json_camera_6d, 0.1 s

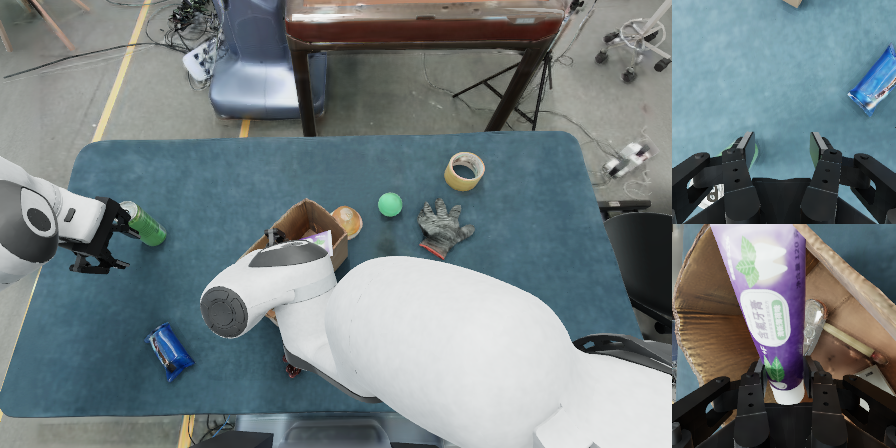R -107 63 772, 11 -15 98, 16 98 13, 31. L -411 48 701, 16 36 92, -18 92 -34, 50. Camera 847, -2 -41 -91
{"right": {"position": [-0.107, 0.063, 0.772], "rotation": [0.982, -0.141, -0.128, 0.158, 0.979, 0.131], "gripper": 0.031}, "left": {"position": [-0.411, 0.048, 0.701], "rotation": [0.970, 0.114, -0.215, -0.183, 0.924, -0.335], "gripper": 0.050}}

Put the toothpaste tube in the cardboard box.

{"right": {"position": [-0.118, 0.090, 0.806], "rotation": [0.990, -0.103, -0.095, 0.109, 0.992, 0.065], "gripper": 0.000}, "left": {"position": [-0.411, 0.048, 0.701], "rotation": [0.970, 0.115, -0.214, -0.184, 0.924, -0.336], "gripper": 0.050}}
